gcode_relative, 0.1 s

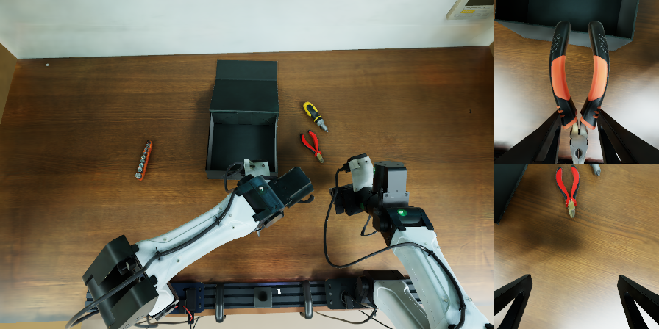R 257 -224 92, 53 16 -84, 27 -96 -2, 86. L 211 18 142, 30 6 -95, 10 -99 -4, 38. Camera 23 35 914, 35 0 -94, -3 -100 -1

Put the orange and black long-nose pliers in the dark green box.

T1 G91 G1 X16.2 Y2.4 Z-1.9 A-0.5 B1.6 C1.0 S80.6
T2 G91 G1 X15.6 Y3.4 Z-1.4 A0.2 B-0.6 C-0.6 S0.0
